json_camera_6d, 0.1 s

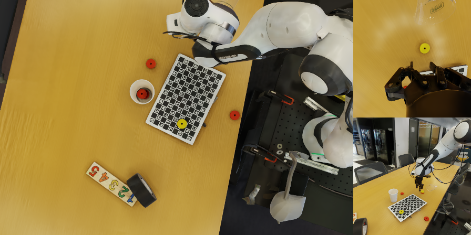R 53 -300 1444, -1 6 100, 77 64 -3, 56. Camera 1473, 0 -7 -100
{"arm": {"position": [0.053, -0.300, 1.444], "rotation": [0.643, -0.765, 0.047, 0.766, 0.642, -0.030], "gripper": 0.056}}

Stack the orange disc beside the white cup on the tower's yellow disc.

{"arm": {"position": [0.021, -0.281, 1.439], "rotation": [0.646, -0.761, 0.049, 0.763, 0.644, -0.055], "gripper": 0.056}}
